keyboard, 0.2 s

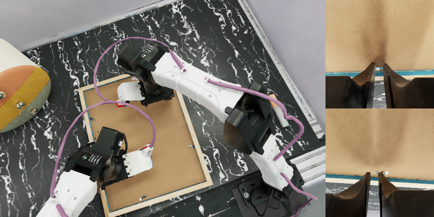R 8 695 254, 1 100 -5, -32 5 95, 13. L -161 723 9, 13 99 0, 32 -4 -95, 13. Camera 757, 0 96 29, 100 0 0

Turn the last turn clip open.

R> a8 r12 w1 i2 e1 j3 L> a2 r9 w9 i1 e1
